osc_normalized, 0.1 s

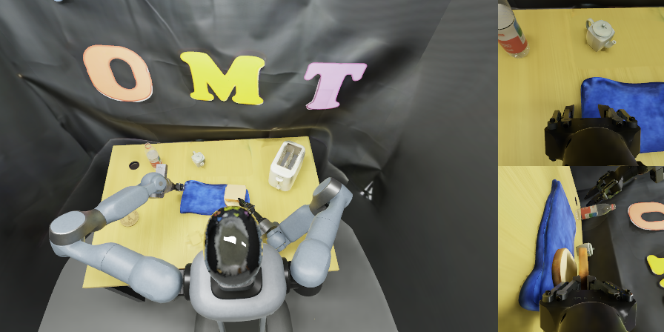R 457 -13 75, 81 56 -19, 25 -3 97, 11. L 529 284 93, 39 -15 -91, -14 -98 10, 46. Camera -174 -22 1406, 53 -4 -85, -6 -100 0

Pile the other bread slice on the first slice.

[0.001, -0.004, -0.003, 0.000, 0.000, 0.000, 0.42, 0.000, 0.000, 0.000, 0.000, 0.000, 0.000, 0.10]
